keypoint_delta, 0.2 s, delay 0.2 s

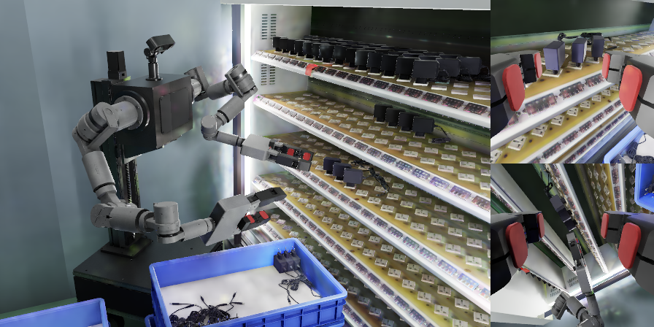R 95 683 1442, 70 12 70, -43 86 29, 106. L 271 648 1810, 95 21 -21, -23 4 -97, 106. Camera 1076, 0 34 94, 100 0 0

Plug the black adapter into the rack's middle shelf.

done
